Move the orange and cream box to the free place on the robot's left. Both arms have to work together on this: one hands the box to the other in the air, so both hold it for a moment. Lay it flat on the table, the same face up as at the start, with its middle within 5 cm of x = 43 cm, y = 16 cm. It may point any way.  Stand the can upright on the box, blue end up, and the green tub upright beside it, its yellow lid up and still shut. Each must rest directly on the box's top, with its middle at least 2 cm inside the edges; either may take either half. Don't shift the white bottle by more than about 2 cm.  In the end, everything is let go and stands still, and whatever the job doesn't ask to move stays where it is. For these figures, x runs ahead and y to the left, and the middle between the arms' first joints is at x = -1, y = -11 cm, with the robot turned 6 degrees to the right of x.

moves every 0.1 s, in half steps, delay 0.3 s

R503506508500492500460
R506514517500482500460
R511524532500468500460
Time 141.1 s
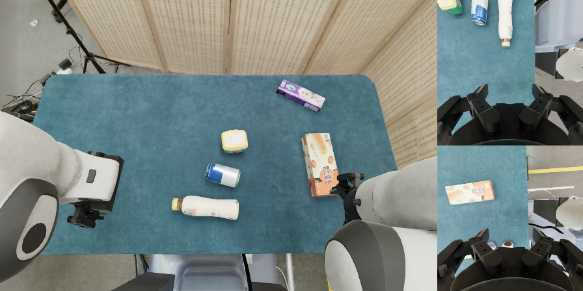C569 R565637262501600501492501400085e552552143 L437638272500600499491499400085e428551155

R516536543499458501460
R521546553499450501460
R521552559496444502460
R523552563497442500460
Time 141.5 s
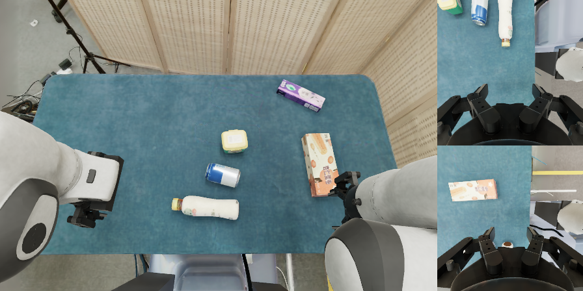C569 R565637263501600502498502400063e552552144 L437638272500600499491499400085e428551155

R523550566496442499466
R524548567496442499475
R524548567496440499485
R524548567496440499494
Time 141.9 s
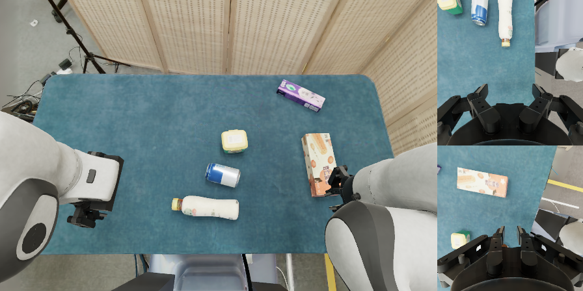C569 R568644271499600504526504403020e556548153 L437638272500600499491499400085e428551155

R526548569497440500500
R526550569497440500500
R526550569497442500500
R523550569497442500499
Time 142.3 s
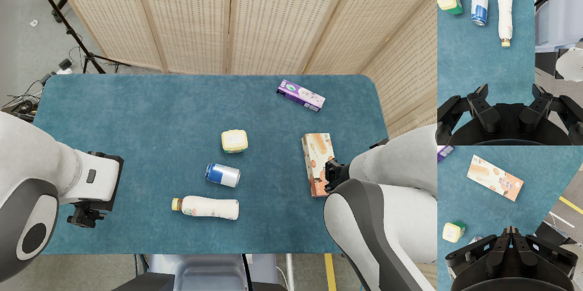C569 R571650279498600503552504415002e559545165 L437638272500600499491499400085e428551155

R521552570497442500499
R518552570497442500499
R519552573499442501499
R520552572499442501499
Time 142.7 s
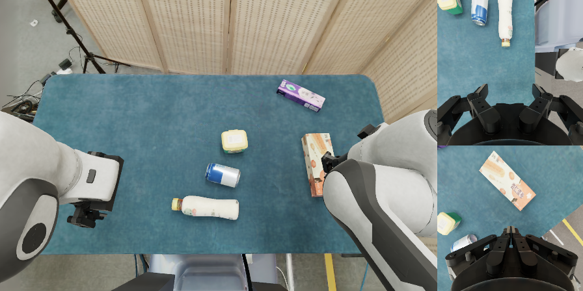C569 R574655286497600503572504430002e561544176 L437638272500600499491499400085e428551155

R520552572499442501499
R521552570499442501499
R520550569497446500499
R515542556497458500499
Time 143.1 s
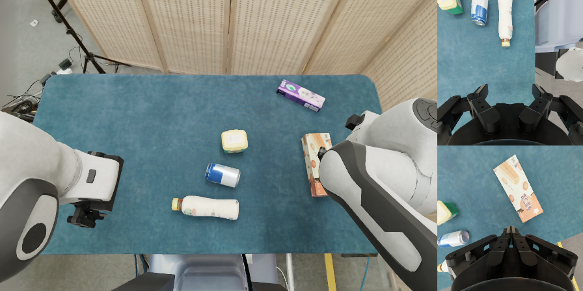C569 R577661294496600503588504454002e561544188 L437638272500600499491499400085e428551155

R514538549497464500499
R511532544499468501499
R511528541499472501499
R511526535499476501499
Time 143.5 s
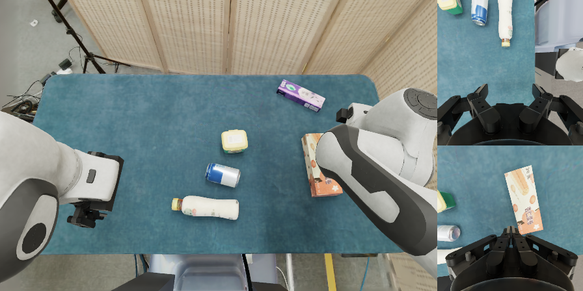C569 R580667302496600501598504480002e560546200 L437638272500600499491499400085e428551155

R511522529500482500499
R510522527500484500499
R512520525499484501499
R512520525499484501499
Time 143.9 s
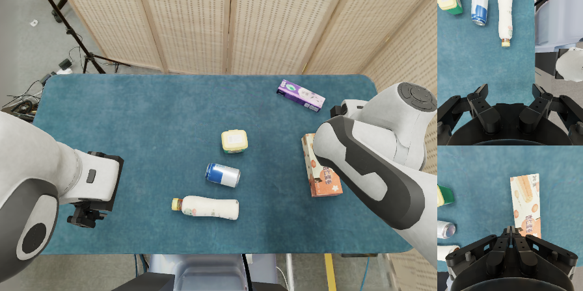C569 R580670306495600500600505493002e559548206 L437638272500600499491499400085e428551155

R512520525499484501499
R509518520499488501499
R505516515499492501499
R503512511
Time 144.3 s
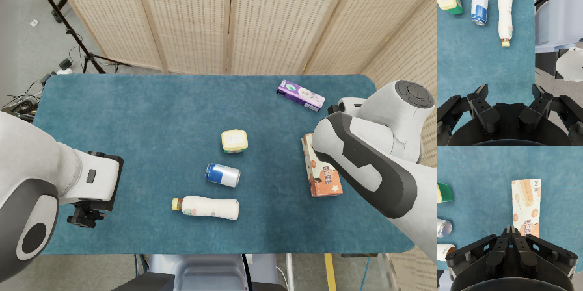C569 R581672308495600500600505500002e559549209 L437638272500600499491499400085e428551155

R502510510
R502510510
R502510510
R503508508
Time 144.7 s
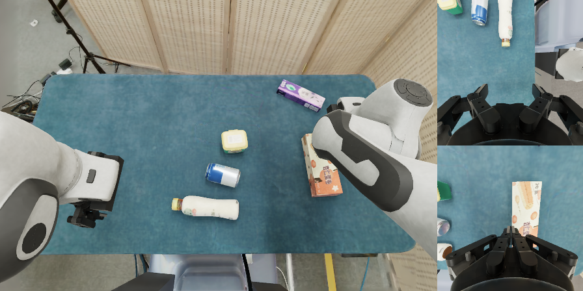C569 R582673310496600500600504504002e559550211 L437638272500600499491499400085e428551155

R503506506
R502504504
hold
hold
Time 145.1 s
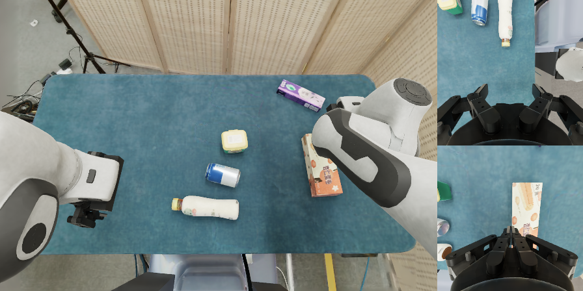C569 R582674310495600500600505505002e559550212 L437638272500600499491499400085e428551155

R497498497
R498496496
R498498496
R498498496
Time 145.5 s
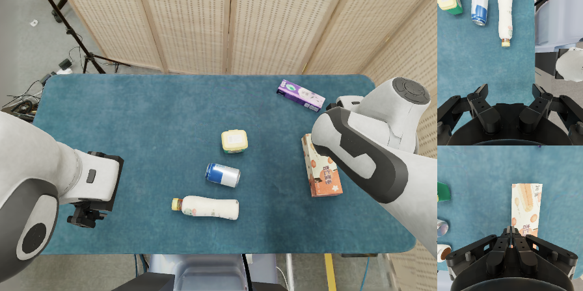C569 R582674311495600499600505505002e559551213 L437638272500600499491499400085e428551155

R498498496
R498498496
R498498496
R500514494
R500532494
R504562493
R506584494
R508576497
R508576500
R507566501
R507558504
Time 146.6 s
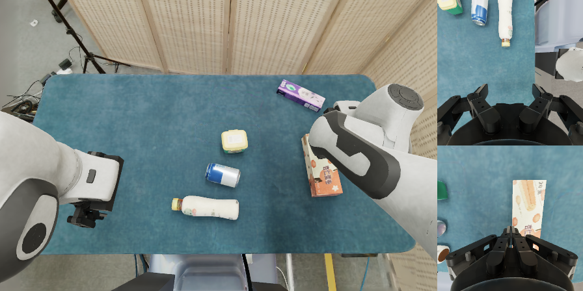C569 R582680310494600498600506504002e559552216 L437638272500600499491499400085e428551155

R506542503
R506536503504502498499
R506532503
R506532503
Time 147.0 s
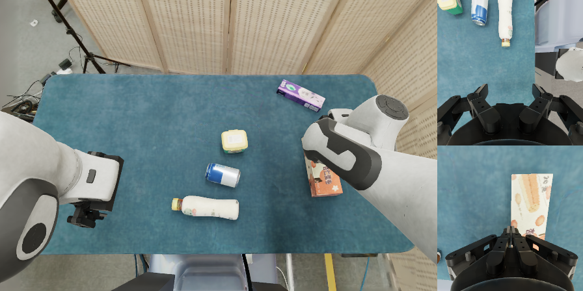C569 R583689309494600498600506504002e559555221 L437638272500600499491499400085e428551155

R506528503
R506528503
R504526504
R504524504
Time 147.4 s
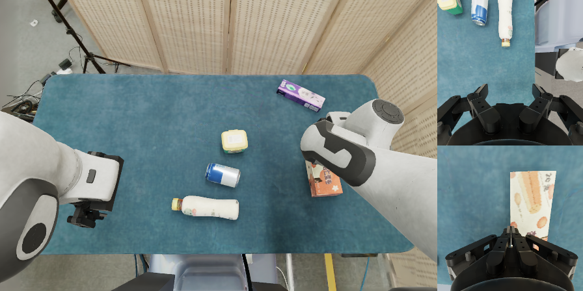C569 R583693309493600498600507503002e559556224 L437638272500600499491499400085e428551155

R504524504
R504522504
R504518504
R504514504
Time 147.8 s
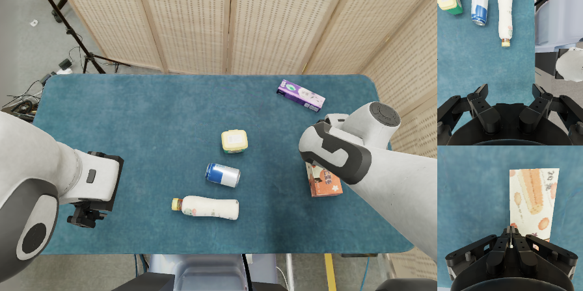C569 R583695309493600498600507503002e559557225 L437638272500600499491499400085e428551155

R504512504
R506510506
R506510503
R504510501
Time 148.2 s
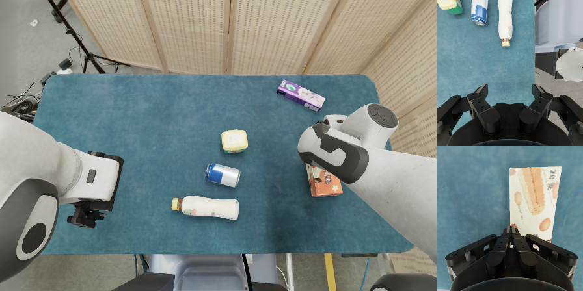C569 R583697309493600498600507503002e559558226 L437638272500600499491499400085e428551155

R504510501
R503510500
R503510500
R503508500
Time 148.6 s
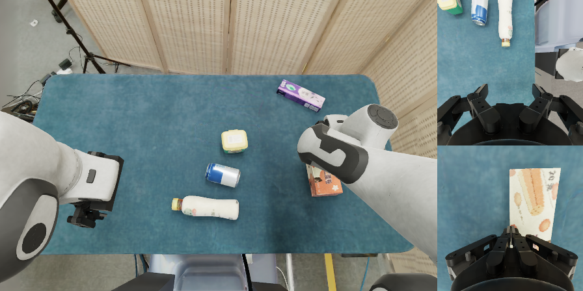C569 R583697310494600499600506503002e559558226 L437638272500600499491499400085e428551155

R503508500
R503508500
R503508500
R503508500
R499508499
R494508500
R487510499500500494499
R482510499501500490499
R473510499500500480499
R469512498499500472499
R463514498499502463499
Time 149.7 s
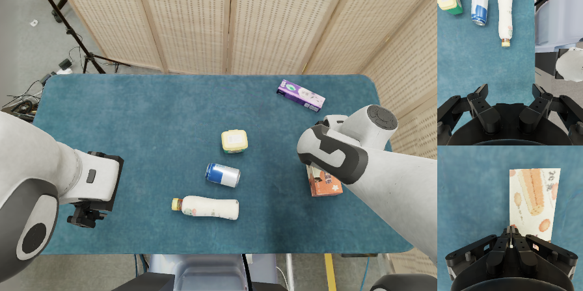C569 R583697310494600500600506504002e558558226 L437638272500600499491499400085e428551155

R460516495499504458499
R462522494500504450499
R465526494500504448499
R472532492502506446499
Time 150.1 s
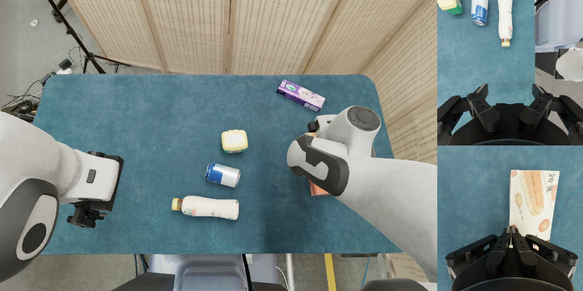C569 R581697310508600501600492505002e554558226 L437638272500600499491499400085e428551155

R479536493502506446499
R489542492502506446499
R503544491502508446499
R513538493500508448499
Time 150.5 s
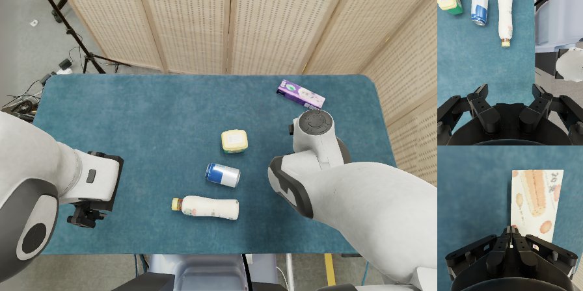C569 R576698311531595502595469506002e543559226 L437638272500600499491499400085e428551155

R524526498500508450499
R517496508503508462499
R507468515504506473499
R500428517504506490499
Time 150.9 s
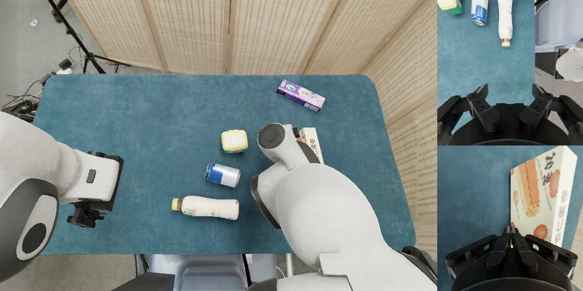C569 R571704308547588503588453506002e531564229 L437638272500600499491499400085e428551155

R499400513504506504499
R506372506502508521499
R510352498499506535499
R520364488498506545540
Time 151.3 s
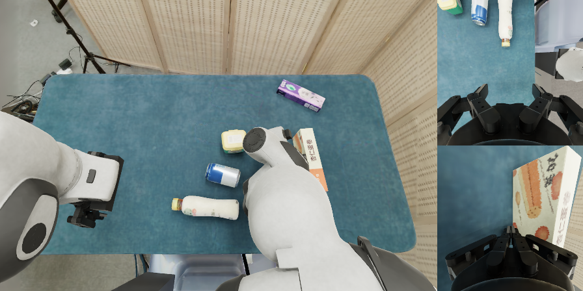C569 R570705309557582503582443506002e524568229 L437638272500600499491499400085e428551155

R525384480495506551540
R528420471494504552540
R526448470494502550540
R516470471494500538540
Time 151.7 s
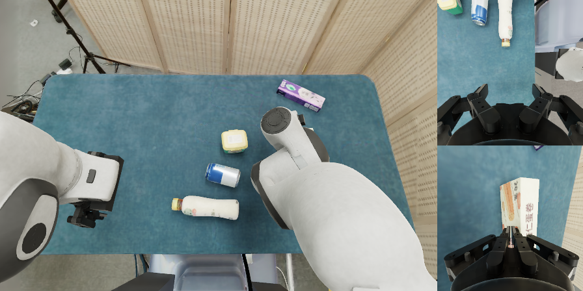C569 R571691313547588504588453504005e534559223 L437638272500600499491499400085e428551155

R511480474494500533540
R504484479494500527540
R501484482494500527536
R502480483493500524527
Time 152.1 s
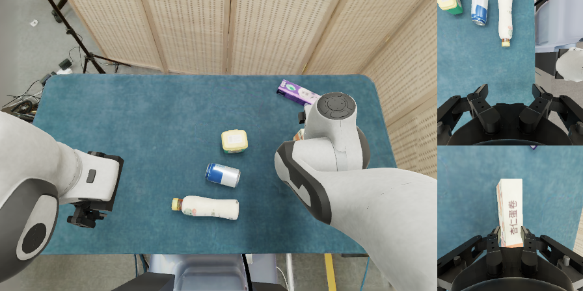C569 R577683312524597503597476503040e547553217 L437638272500600499491499400085e428551155

R505476486493500524518
R507472490493500524509
R503472491495500520500
R498474493495500514500
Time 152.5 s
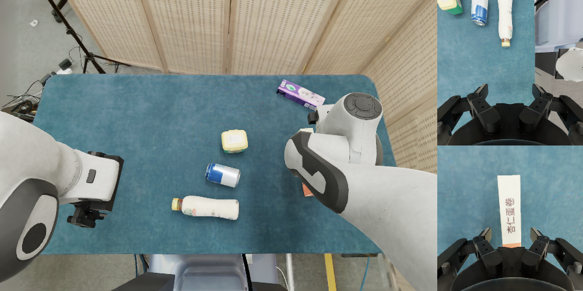C569 R580683311511599502599489504080e551552217 L437638272500600499491499400085e428551155

R491478492496500510500
R486480492495500509500
R486480492494500506500
R489480492494500506500
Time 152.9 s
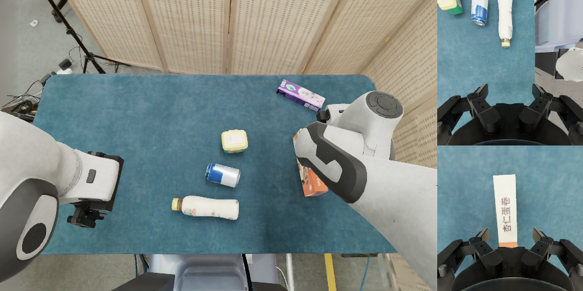C569 R582682311503600502600497504085e553552217 L437638272500600499491499400085e428551155

R493480493496500504500
R496486493
R500492494
R501500496
